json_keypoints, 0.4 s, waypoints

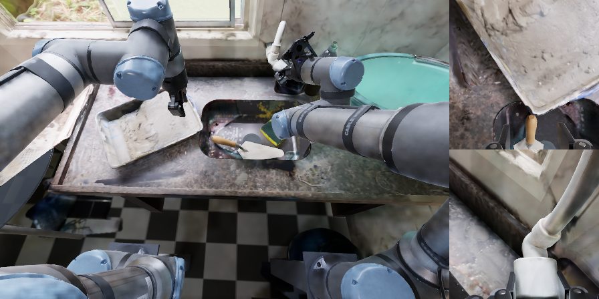R 691 -171 163, 71 34 -61, 62 -71 32, 43. L 472 161 205, 3 1 -100, 100 -2 3, 52. Camera 68 -2 743, 43 4 -90, 4 -100 -3
{"right": {"points": [605.6, -211.9, 236.3, 671.4, -148.3, 152.6, 710.5, -193.2, 172.8]}, "left": {"points": [468.5, 159.7, 324.5, 507.9, 159.9, 205.6, 436.3, 161.4, 203.5]}}

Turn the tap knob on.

{"right": {"points": [588.3, -192.5, 222.6, 683.7, -162.7, 155.2, 695.4, -175.8, 169.9]}, "left": {"points": [468.6, 159.7, 324.3, 508.1, 159.9, 205.4, 436.2, 161.4, 203.3]}}
